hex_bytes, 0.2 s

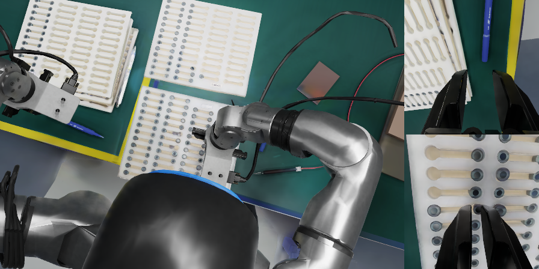R 22 675 65, -16 96 -22, -97 -11 21, 8. L -301 580 156, -9 100 3, -39 -1 -92, 24. Camera 688, 0 99 16, 100 0 0

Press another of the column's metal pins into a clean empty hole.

7F98128038D77FC831FFF800800800800800800B63
